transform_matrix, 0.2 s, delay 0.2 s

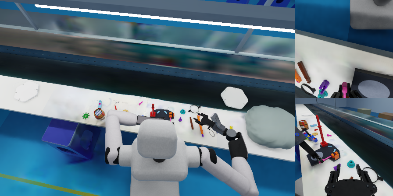R 337 -311 162, 63 70 -33, 75 -66 0, 45. L 314 -120 34, 30 -35 -89, 1 93 -36, 14. Camera -113 34 1297, 47 3 -88, 2 -100 -2
right matrix: 0.221 0.747 0.627 0.337 0.250 -0.665 0.704 -0.311 0.943 0.001 -0.334 0.162; gripper: 0.045
left matrix: -0.954 0.013 0.298 0.314 -0.096 0.933 -0.347 -0.120 -0.283 -0.360 -0.889 0.034; gripper: 0.014

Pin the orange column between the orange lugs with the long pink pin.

right matrix: 0.222 0.746 0.628 0.337 0.249 -0.666 0.703 -0.311 0.943 0.000 -0.334 0.162; gripper: 0.044
left matrix: -0.954 0.013 0.298 0.311 -0.095 0.933 -0.346 -0.119 -0.283 -0.359 -0.889 0.033; gripper: 0.000
